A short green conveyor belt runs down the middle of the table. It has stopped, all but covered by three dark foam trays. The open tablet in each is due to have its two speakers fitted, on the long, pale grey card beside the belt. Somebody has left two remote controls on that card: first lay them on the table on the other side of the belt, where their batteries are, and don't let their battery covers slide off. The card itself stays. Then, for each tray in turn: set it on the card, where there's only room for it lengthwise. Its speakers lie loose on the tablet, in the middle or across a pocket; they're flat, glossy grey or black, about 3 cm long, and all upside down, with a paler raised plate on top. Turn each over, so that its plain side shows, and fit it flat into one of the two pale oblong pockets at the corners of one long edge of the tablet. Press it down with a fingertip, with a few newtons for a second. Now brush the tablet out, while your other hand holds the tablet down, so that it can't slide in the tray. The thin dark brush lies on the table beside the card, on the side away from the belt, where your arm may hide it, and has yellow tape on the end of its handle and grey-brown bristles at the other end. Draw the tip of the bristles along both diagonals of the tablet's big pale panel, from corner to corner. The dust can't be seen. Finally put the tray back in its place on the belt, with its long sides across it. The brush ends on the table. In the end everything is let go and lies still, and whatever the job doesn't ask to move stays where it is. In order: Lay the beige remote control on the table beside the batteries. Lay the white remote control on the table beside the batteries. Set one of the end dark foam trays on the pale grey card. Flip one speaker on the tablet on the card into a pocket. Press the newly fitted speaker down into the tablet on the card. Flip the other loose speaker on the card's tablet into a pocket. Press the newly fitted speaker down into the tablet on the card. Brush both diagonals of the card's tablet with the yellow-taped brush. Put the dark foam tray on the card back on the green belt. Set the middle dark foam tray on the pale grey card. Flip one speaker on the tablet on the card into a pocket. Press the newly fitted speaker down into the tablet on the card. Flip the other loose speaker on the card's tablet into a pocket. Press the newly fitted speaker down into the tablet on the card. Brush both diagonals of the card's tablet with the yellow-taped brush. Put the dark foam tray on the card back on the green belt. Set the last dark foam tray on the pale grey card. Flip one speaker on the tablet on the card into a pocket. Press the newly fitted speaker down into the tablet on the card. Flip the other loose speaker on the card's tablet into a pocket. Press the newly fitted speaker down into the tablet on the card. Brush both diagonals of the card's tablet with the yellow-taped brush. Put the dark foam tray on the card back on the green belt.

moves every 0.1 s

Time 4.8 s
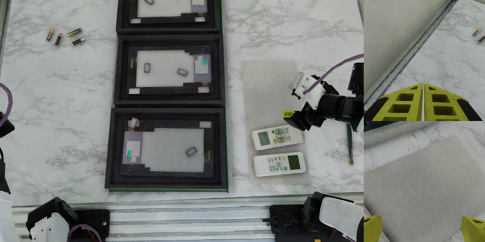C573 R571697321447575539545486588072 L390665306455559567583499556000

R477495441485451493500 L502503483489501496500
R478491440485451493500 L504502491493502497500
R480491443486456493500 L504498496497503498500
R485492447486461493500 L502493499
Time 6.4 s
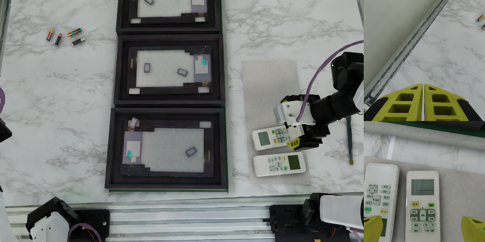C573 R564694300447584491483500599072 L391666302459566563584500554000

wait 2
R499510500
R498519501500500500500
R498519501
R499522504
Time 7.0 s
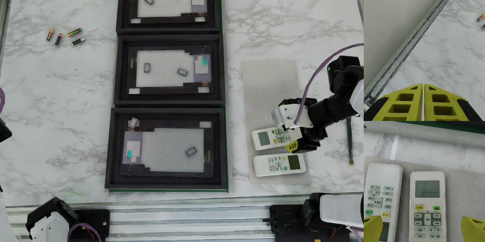C573 R563697299447584488483503598072 L391666302459566563584500554000

R499521507
R499523507503500500500
R499521507
R500515508503500500500
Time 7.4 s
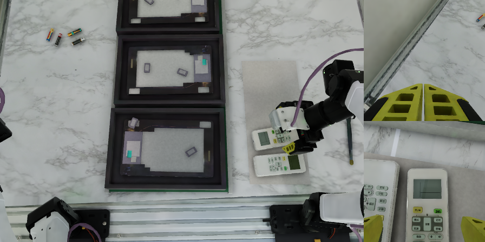C573 R563702299447584488482503598072 L391666302459566563584500554000

R500513507503500500500
R499513506503500500500
R499514505
R499515505
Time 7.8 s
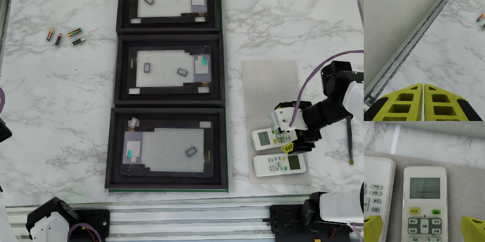C573 R563704300447584488482503598072 L391666302459566563584500554000

R499515505
R499512505
R499509504
R499507504
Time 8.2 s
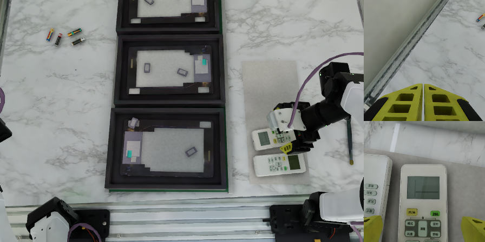C573 R563706300447584488481502598072 L391666302459566563584500554000

R499506504
R499506503
R499506503
R500505502
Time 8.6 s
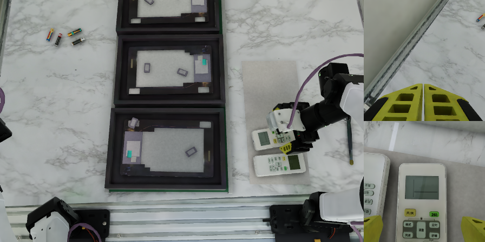C573 R563707300447584489481501598072 L391666302459566563584500554000

R500503502
R500501502
hold
hold
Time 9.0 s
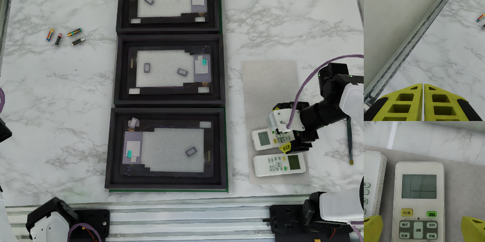C573 R563708301447584490481500598072 L391666302459566563584500554000

hold
R499502499
R499504499
R499506499
R499507500
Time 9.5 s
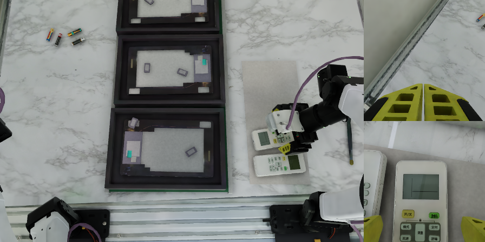C573 R563709301447584489481501598072 L391666302459566563584500554000

R499507501
R499507502
R500504502
R499501502
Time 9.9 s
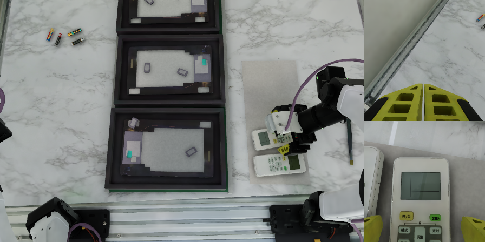C573 R563711301447584489482501598072 L391666302459566563584500554000

hold
hold
hold
hold
R499500500500500501470
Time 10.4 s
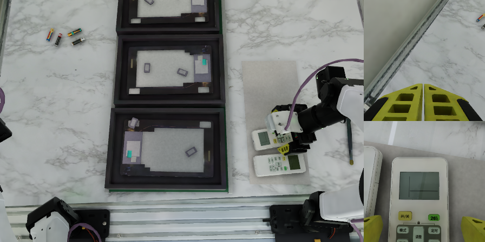C573 R563711301447584490482501598066 L391666302459566563584500554000

R499500500500500501470
R500500500500500500483
R500500500500500500490
R500500500500500500490
